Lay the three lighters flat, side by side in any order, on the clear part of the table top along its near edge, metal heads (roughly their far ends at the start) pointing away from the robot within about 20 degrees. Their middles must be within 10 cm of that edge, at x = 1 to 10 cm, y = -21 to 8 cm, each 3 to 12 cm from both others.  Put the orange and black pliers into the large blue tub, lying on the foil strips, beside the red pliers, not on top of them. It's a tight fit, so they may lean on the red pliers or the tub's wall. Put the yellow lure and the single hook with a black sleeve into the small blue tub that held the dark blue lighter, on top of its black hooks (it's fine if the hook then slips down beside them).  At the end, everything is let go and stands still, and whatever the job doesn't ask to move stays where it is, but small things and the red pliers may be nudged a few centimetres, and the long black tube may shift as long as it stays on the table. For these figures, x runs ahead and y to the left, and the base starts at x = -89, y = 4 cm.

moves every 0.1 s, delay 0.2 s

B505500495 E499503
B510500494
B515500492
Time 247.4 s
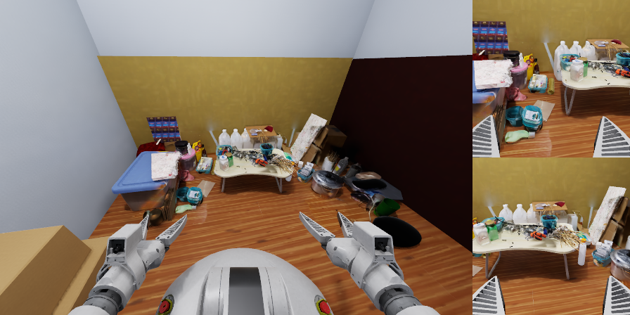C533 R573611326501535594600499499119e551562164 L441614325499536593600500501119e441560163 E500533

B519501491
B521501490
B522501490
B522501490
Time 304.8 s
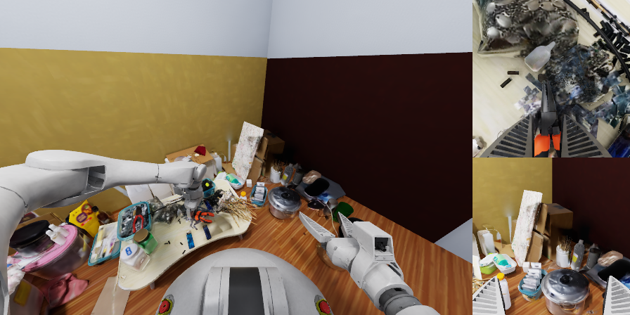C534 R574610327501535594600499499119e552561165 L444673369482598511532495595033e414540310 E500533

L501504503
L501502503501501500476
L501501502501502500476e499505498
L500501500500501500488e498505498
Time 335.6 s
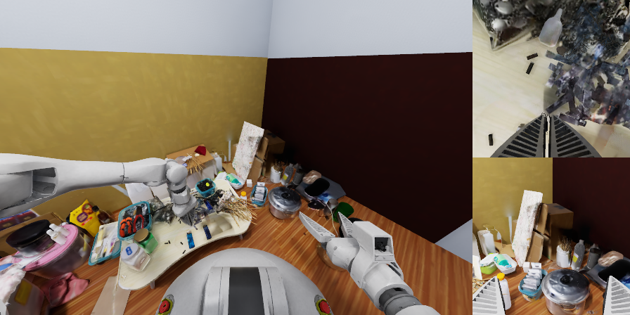C534 R574610327501535594600499499119e552561165 L444669355501600502565498576005e400534299 E500533

L501480530504502501500
L503483535505502500500
L503490524503502500500
L503491524503502500500
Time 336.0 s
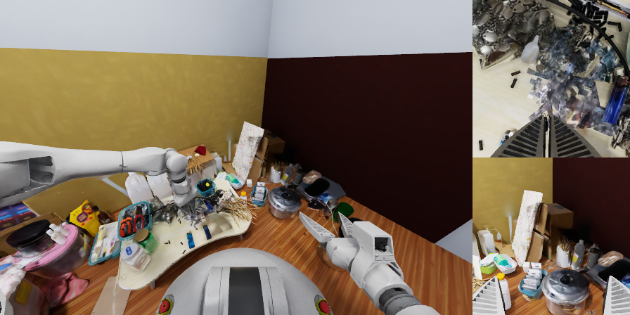C534 R574610327501535594600499499119e552561165 L445659365501600508566494575005e401529300 E500533

L503490530504502500500
L503491525503502500500
L503491526503502500500
L503490531504502501500
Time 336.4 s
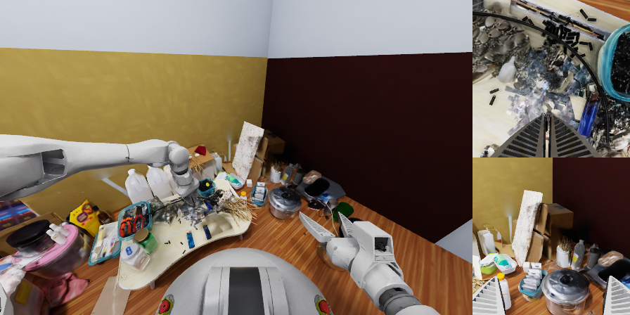C534 R574610327501535594600499499119e552561165 L445656374501599512567491574005e403528303 E500533

L503492525503502501500
L503492526503502500500
L502491532504502500500
L502494526503502501500
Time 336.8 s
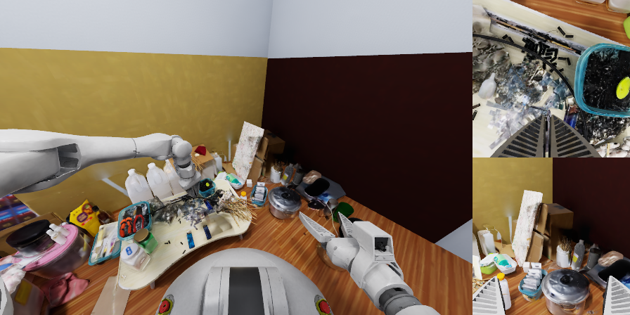C534 R574610327501535594600499499119e552561165 L446652386500599516568488572005e408527307 E500533

L503500526504503501500
L503503530504503501500
L502505527503502501500
L503508521503502500500e514513507
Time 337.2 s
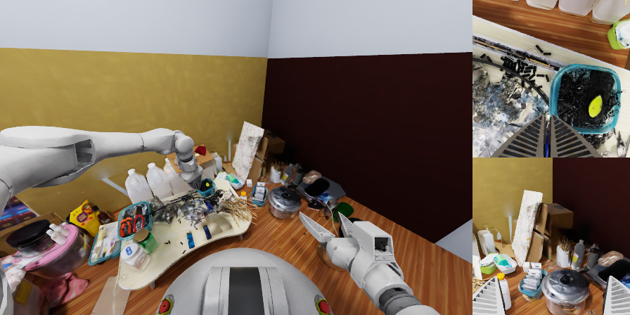C534 R574610327501535594600499499119e552561165 L447650397501598521569484570004e414527310 E500533

L500500500500500500500
L500500500500500500500
L500498505
L501499505
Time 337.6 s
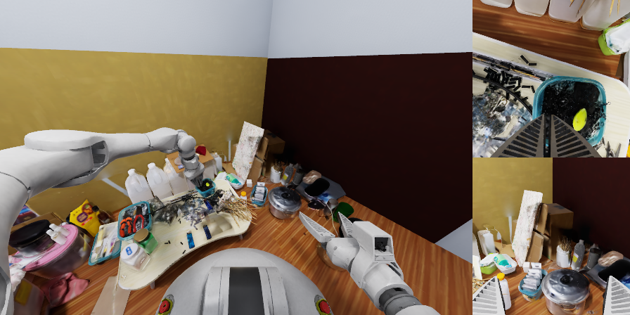C534 R574610327501535594600499499119e552561165 L448650403501597524570482569004e418530313 E500533

hold
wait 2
L499501498501509501500
L497502496502517502500
L495502494502520503500
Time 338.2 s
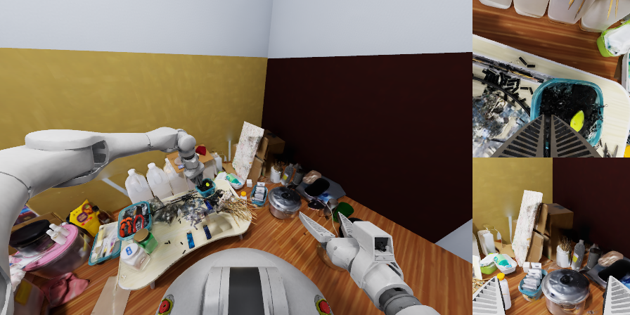C534 R574610327501535594600499499119e552561165 L448650404501597525570482569004e418530313 E500533

L496501494503520503500
L496501494503520503514
L496501493502520503500
L496501493502520502496
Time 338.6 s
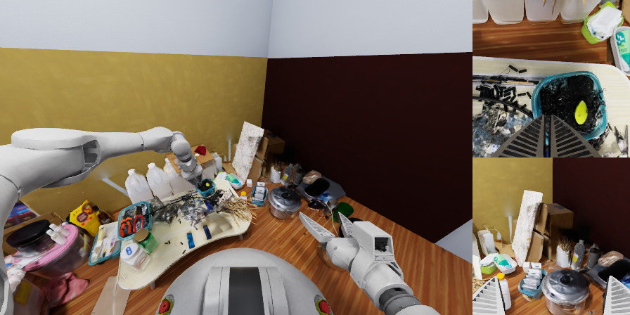C534 R574610327501535594600499499119e552561165 L447651403505596528587482545007e415528311 E500533

L495501494502520502495
L493501494502520503500
L495501494502520503500
L495501494502519503500
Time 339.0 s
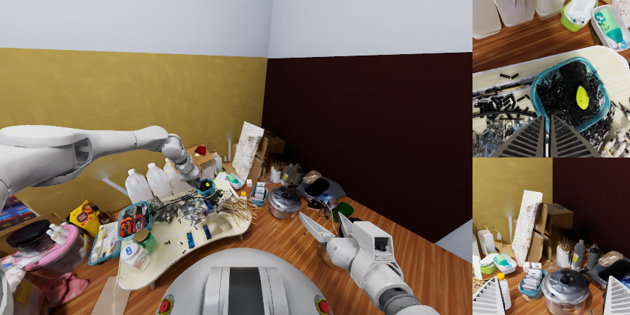C534 R574610327501535594600499499119e552561165 L446651401510595530597484517007e413526310 E500533

L495501493502519503500
L496501493502520502500e492500495
L496501493502520502500e492501495
L495505489501519502500
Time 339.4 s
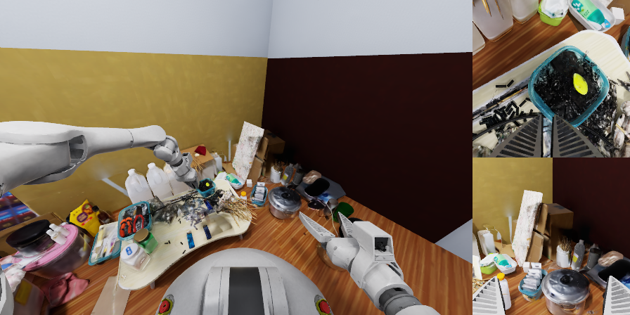C534 R574610327501535594600499499119e552561165 L444651399515594530599488489010e412524309 E500533

L497505490502519503500
L497501494503520503500
L498500496503520502500
L498499496503520502505
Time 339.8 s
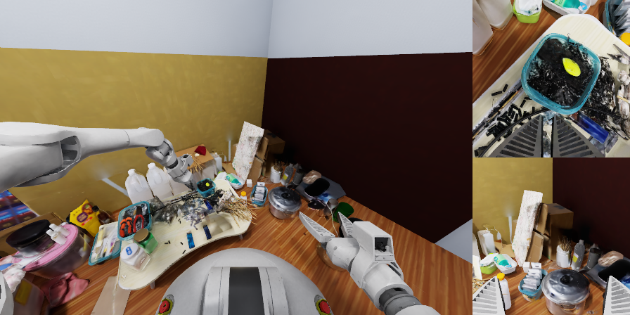C534 R574610327501535594600499499119e552561165 L442653396519594528593492465010e410524308 E500533

L498499496503520502505
L499499497503519502509
L498499497503519502508
L499499497503520502505
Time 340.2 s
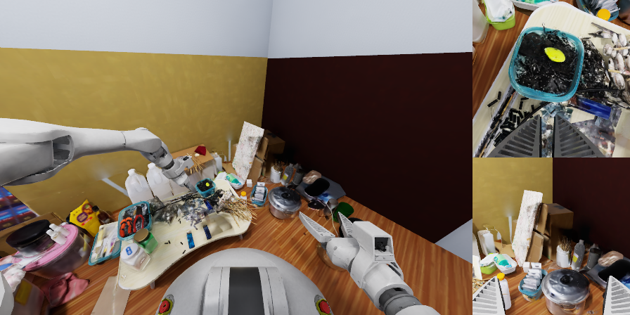C534 R574610327501535594600499499119e552561165 L440653394523594525577498437015e408522307 E500533

L499499497503520502500
L499500498503520502500e496505498
L498501498503520502500e496507498
L498506495502519502500
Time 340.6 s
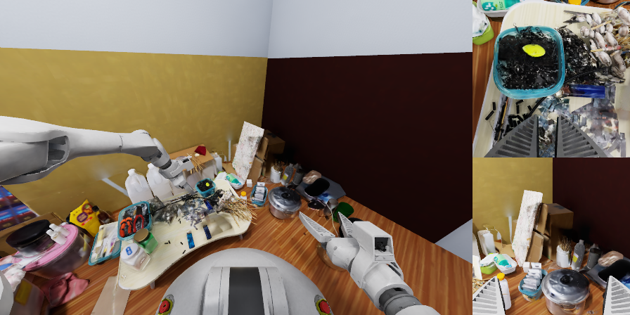C534 R574610327501535594600499499119e552561165 L440653392527594521556503417021e408522306 E500533

L498506495502520502500
L500510498502514501500
L501516498501508501500
L503523499500503501500
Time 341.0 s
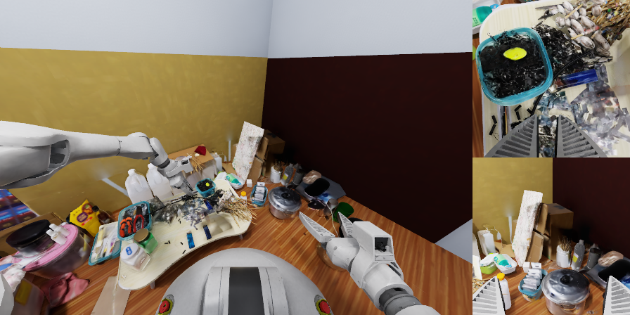C534 R574610327501535594600499499119e552561165 L439654391529594517532507406021e408525307 E500533

L506525502
L507523504
L506514502
L505511501
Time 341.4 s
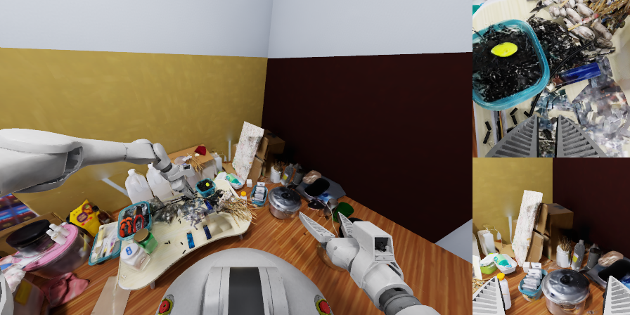C534 R574610327501535594600499499119e552561165 L439661392529594517528508404021e411529309 E500533

L505510502
L505511502
L504509502
L504508502
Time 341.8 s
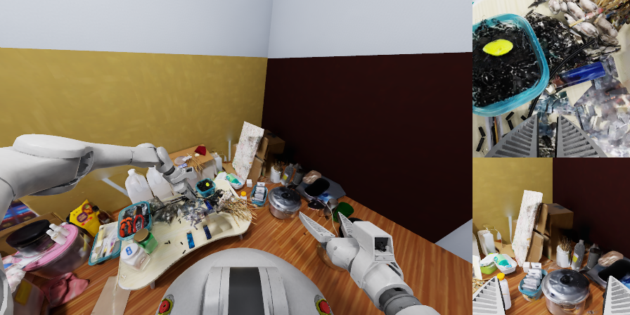C534 R574610327501535594600499499119e552561165 L441666393529594516528508404021e415533311 E500533

L504507502
L504506501
L503506501
L503506502
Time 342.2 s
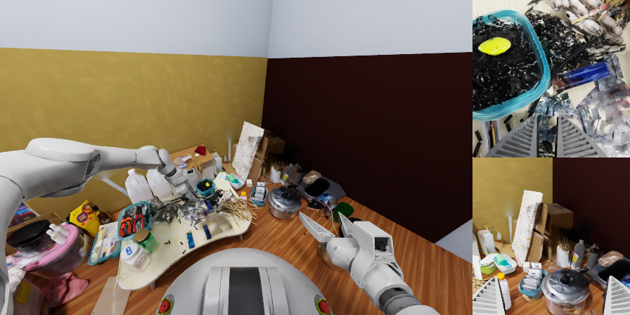C534 R574610327501535594600499499119e552561165 L442669393529594516528508404021e417535312 E500533

L503504501
L503502500
L502501500
L502500500
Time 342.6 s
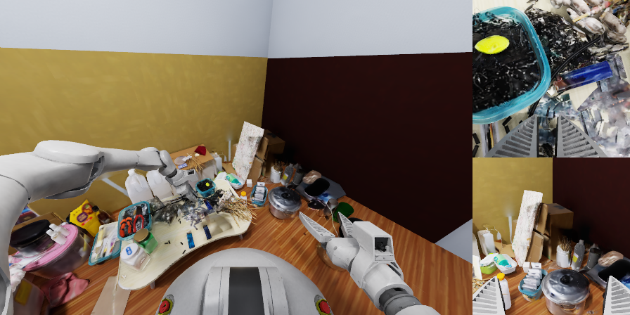C534 R574610327501535594600499499119e552561165 L442671394529594516528508404021e418537312 E500533

L502500500
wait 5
L501502501499500500495
L502504502498500500495
L503505502
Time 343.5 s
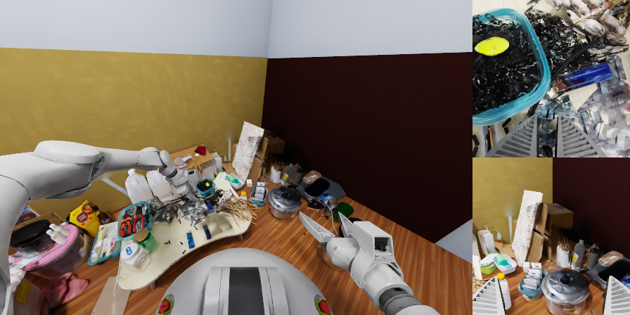C534 R574610327501535594600499499119e552561165 L442671394529594516528508404020e419537313 E500533

L503505502498499500500
L502504501
L501504500
L500504499
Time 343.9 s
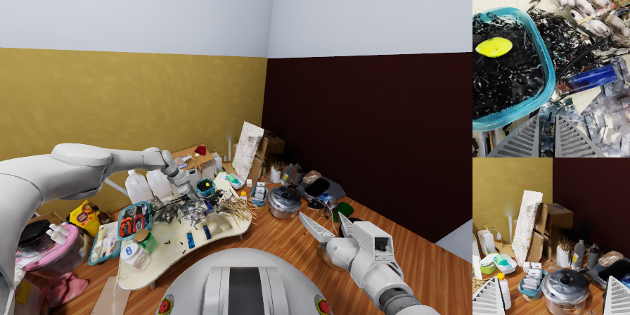C534 R574610327501535594600499499119e552561165 L443672395529595515529506404016e422539314 E500533

L500503499
L500503499
L500503499
L500503499
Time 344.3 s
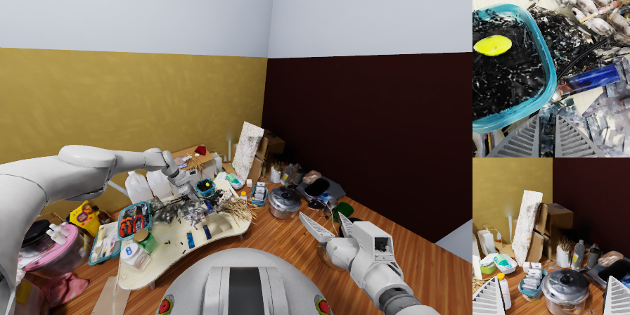C534 R574610327501535594600499499119e552561165 L443674395529595515529506404016e424541314 E500533

L500502499
L500502499
hold
L500502499
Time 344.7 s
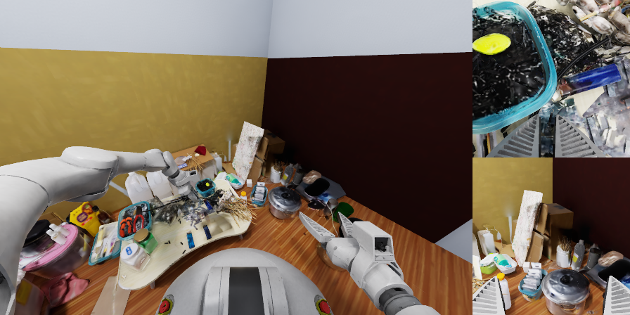C534 R574610327501535594600499499119e552561165 L443674395529595515529506404016e424541315 E500533

L500500500
hold
hold
hold
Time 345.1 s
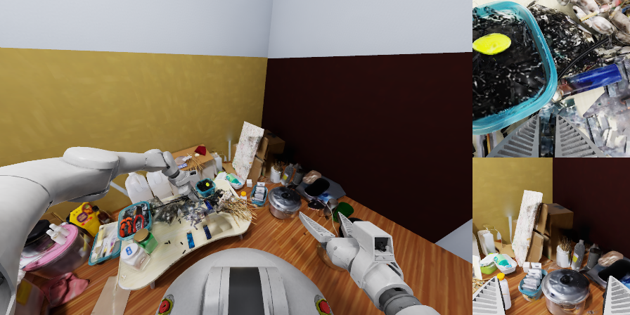C534 R574610327501535594600499499119e552561165 L443675396529595515529506404016e425542315 E500533

hold
L500500500500500500495
L500500500500500500495
L500500500500500500495
L500500500500500500495
L500500500500500500495
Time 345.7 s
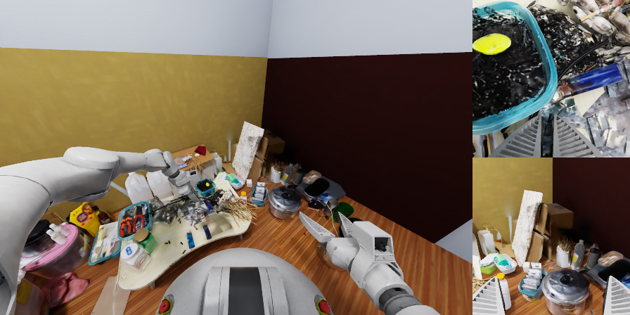C534 R574610327501535594600499499119e552561165 L443675396529595514529506404010e425542315 E500533

L500500500500500500496
hold
hold
hold
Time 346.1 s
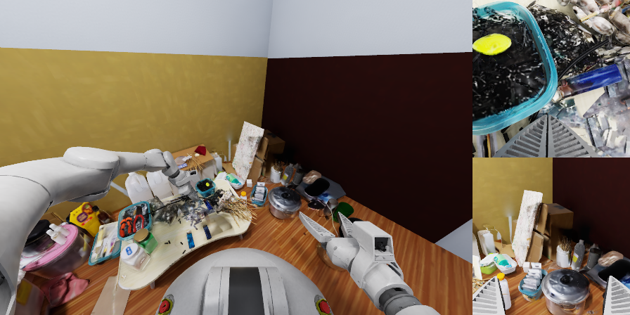C534 R574610327501535594600499499119e552561165 L443674396529595514529506404000e425542315 E500533

L499493499500500500509
L498485499
L495488501
L495494502
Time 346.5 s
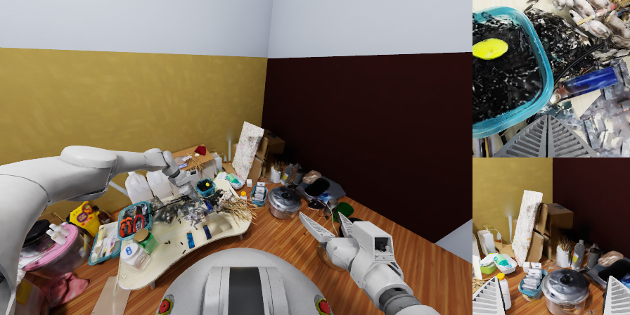C534 R574610327501535594600499499119e552561165 L444673395530594514528505404000e424541315 E500533

L496500500
L497501500
L497501501
L497501501
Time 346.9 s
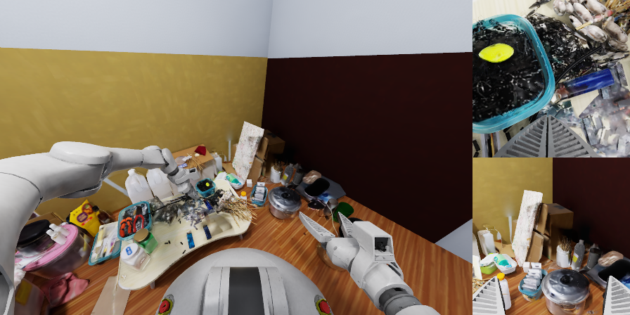C534 R574610327501535594600499499119e552561165 L444670395530594514529505404000e422538314 E500533

L498501500
hold
hold
hold
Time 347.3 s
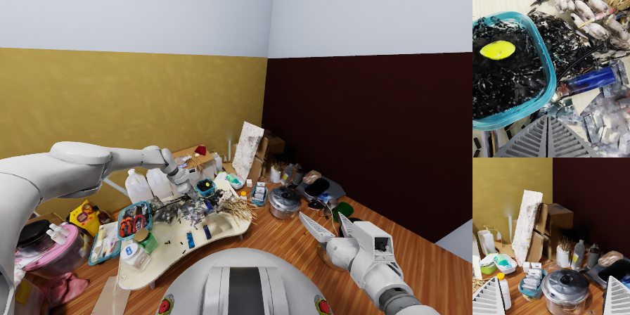C534 R574610327501535594600499499119e552561165 L443671395529595514529506404000e422538314 E500533

hold
L498500502500500500522
L497500504500500500522
L499500503500500500513
hold
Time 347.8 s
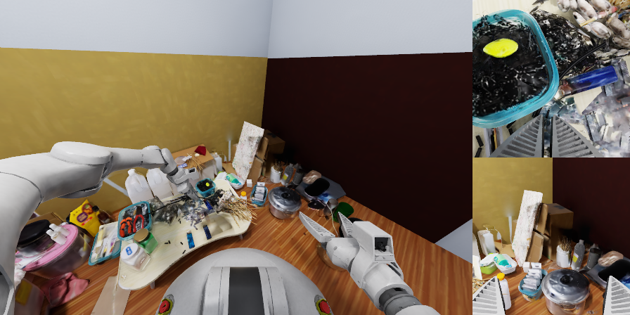C534 R574610327501535594600499499119e552561165 L442671396529595515529506405014e422538314 E500533

hold
hold
hold
hold
hold
